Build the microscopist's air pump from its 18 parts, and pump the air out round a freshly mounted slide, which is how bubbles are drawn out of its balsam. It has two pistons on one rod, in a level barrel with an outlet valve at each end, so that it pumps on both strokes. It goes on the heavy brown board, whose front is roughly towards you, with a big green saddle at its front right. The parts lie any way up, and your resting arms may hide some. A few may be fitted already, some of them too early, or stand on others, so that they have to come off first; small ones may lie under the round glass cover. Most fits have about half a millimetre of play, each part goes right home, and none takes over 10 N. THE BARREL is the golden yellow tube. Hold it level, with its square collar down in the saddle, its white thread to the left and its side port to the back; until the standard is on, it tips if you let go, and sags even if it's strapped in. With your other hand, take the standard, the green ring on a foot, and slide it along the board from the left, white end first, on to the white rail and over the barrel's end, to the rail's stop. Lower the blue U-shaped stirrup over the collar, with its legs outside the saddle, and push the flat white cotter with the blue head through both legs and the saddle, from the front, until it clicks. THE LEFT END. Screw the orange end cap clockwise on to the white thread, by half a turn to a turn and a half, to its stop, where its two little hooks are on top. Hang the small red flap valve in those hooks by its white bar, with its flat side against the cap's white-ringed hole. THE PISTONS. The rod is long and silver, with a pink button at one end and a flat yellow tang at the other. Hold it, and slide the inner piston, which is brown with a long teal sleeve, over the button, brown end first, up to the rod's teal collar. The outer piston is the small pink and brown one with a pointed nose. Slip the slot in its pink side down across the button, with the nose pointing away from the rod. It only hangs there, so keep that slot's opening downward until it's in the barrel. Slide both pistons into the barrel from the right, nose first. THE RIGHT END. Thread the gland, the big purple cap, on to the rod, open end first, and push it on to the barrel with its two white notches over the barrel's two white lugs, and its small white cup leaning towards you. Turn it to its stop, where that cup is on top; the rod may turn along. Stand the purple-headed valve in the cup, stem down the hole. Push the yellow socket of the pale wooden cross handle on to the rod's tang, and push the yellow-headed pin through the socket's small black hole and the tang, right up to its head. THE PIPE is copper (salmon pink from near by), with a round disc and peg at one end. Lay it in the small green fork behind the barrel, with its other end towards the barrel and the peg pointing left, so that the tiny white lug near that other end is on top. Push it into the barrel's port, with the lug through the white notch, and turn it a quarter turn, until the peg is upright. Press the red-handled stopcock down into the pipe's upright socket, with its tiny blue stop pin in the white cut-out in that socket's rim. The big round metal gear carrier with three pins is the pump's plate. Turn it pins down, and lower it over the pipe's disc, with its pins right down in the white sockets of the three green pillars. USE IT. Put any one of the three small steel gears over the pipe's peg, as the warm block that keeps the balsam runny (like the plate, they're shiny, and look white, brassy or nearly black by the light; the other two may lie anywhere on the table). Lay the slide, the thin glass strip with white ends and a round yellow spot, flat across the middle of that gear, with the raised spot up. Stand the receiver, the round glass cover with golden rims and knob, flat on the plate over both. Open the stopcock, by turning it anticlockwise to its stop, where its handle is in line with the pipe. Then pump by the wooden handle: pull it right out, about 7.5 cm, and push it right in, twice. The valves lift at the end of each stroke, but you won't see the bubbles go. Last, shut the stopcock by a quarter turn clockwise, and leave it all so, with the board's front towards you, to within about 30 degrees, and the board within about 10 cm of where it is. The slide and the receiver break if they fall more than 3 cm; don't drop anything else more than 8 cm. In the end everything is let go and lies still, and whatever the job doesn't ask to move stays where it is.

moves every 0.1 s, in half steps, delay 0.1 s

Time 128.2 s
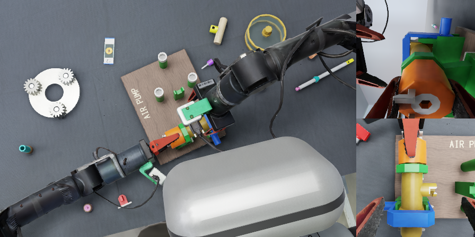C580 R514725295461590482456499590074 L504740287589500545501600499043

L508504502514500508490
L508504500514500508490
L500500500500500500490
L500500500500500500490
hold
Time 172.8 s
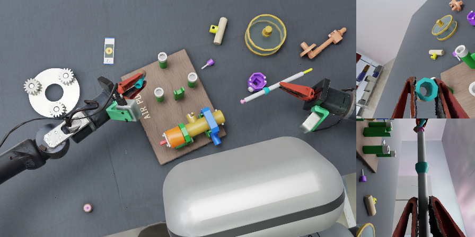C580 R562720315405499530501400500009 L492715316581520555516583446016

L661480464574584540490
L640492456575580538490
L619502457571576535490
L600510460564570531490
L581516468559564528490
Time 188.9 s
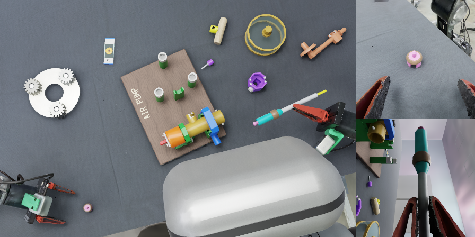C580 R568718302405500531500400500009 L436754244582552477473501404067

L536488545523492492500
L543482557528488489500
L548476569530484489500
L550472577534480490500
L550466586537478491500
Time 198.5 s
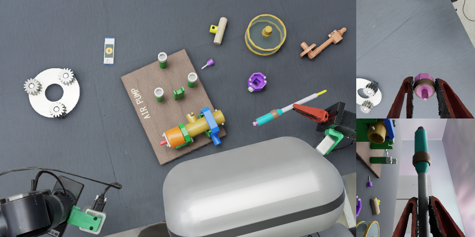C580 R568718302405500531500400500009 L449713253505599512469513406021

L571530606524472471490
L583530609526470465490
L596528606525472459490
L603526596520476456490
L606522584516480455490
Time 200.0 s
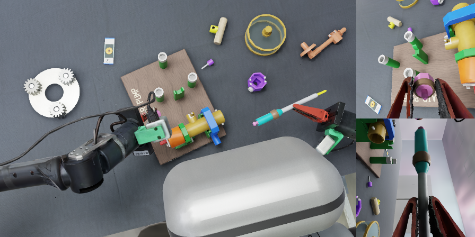C580 R568718302405500531500400500009 L491719296550567555533544416021

L504504499
L502502499
hold
L507500504499500498490
L522500510501498488490
L545496518504496478490
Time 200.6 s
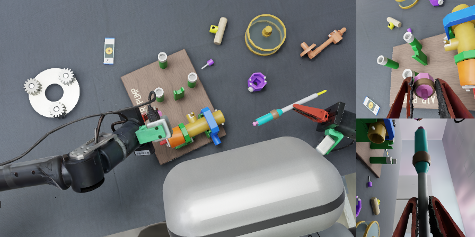C580 R568718302405500531500400500009 L493719297552565556536543417021

L567498520504496468490
L588496519504500460490
L604496513502502453490
L613492503501506451490
L621490489499510448490
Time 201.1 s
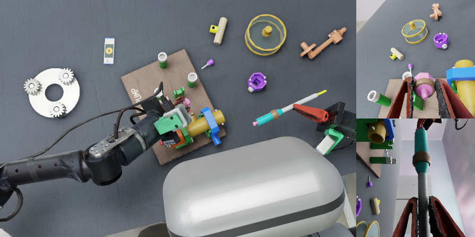C580 R568718302405500531500400500009 L513715303570540560552530420021

L620490478497512450490
L616490467494516451490
L608490458495518455490
L595492455495518464490
L580494455493518471490
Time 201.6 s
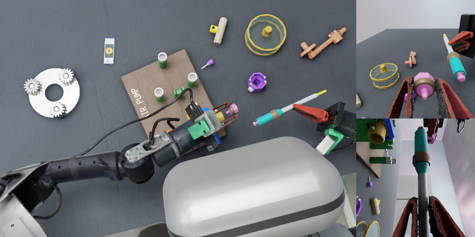C580 R568718302405500531500400500009 L538712297586509549549506413021

L562494463495514478490
L537496477497508487490
L518500488499504496490
L505500497
hold
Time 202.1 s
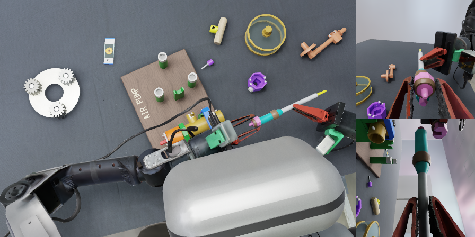C580 R568718302405500531500400500009 L546711292590501543543500410021

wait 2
L500504500
L500506500
L500508500
L501508498
L501508498
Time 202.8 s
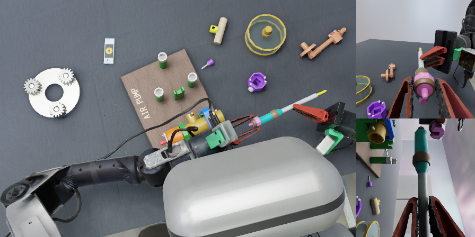C580 R568718302405500531500400500009 L547712292590501543543500410021

L500508500
L500508500
L500508500
L501508498
L501508498
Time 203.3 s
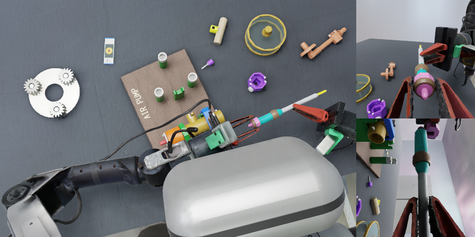C580 R568718302405500531500400500009 L547714292590501543543501410021

L500508500
L500508500
L500506500
L501506498
L501506498
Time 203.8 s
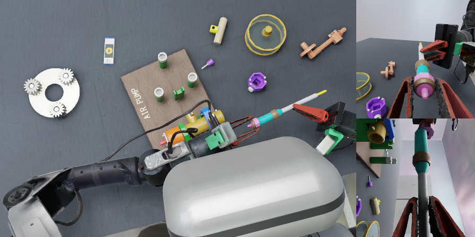C580 R568718302405500531500400500009 L547716292590501543543501410021

L500508500
L500508500
L500508500
L500508500
L500504500
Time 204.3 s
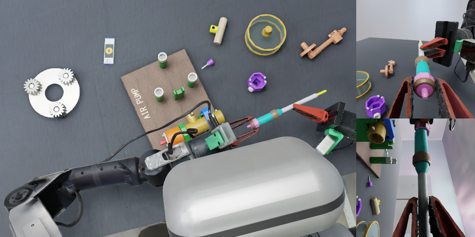C580 R568718302405500531500400500009 L547717291590501543543500410021

hold
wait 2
L500502500498500499522
L500502500498500499522
L500502500498500499517
hold
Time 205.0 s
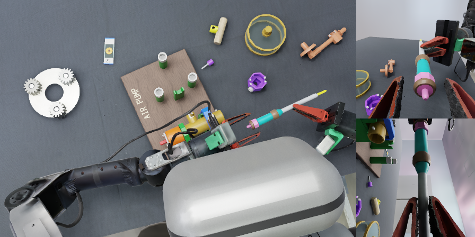C580 R568718302405500531500400500009 L547718292590501543543500410041

hold
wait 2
L489498495
L480498489
L473498487
L470500488501500502500
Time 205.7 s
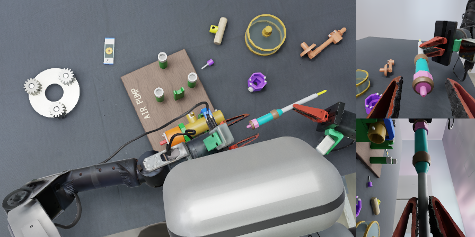C580 R568718302405500531500400500009 L545717290590501543543499410041

L472500488
L476498489
L473466491504498501500
L469436492
L476452498
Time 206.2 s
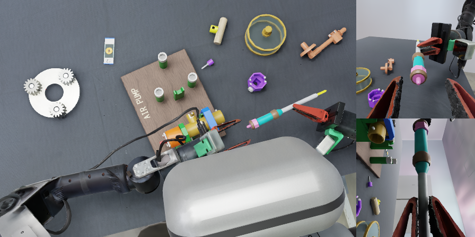C580 R568718302405500531500400500009 L540712286591501542543498410041

L484478506505498503500
L492496506
L496496501
L496496501
L496496501
L498496501
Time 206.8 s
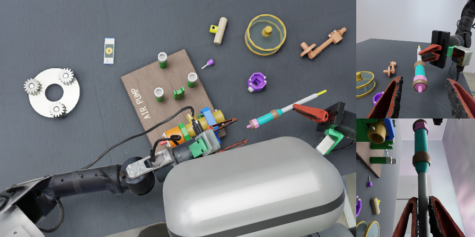C580 R568718302405500531500400500009 L538710287590501543543500410041

hold
hold
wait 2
R496510507
R493520513
R490526516
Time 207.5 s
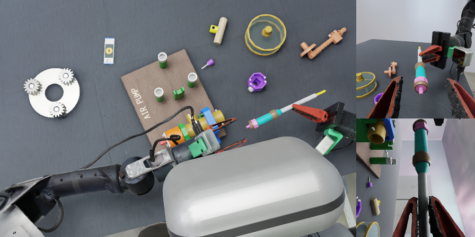C580 R567719303405500530500400500009 L538710287590501543543501410041

R488526515
R487524517
R488522515
R490522516
R490524516
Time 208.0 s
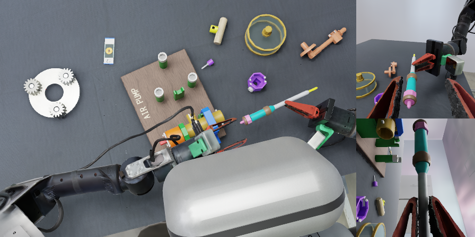C580 R565725306405500531500400501009 L538710287590501543543501410041

R489524518
R487524517
R487524517
R490516514
R491514512
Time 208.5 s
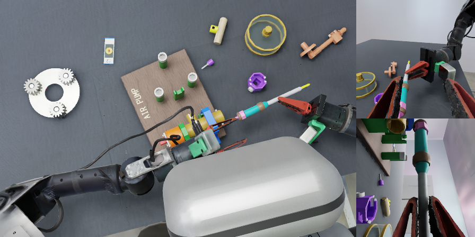C580 R562730310405500530500400501009 L538710287590501543543501410041

R493516513
R492518514
R492514514
R493512513
R493512511
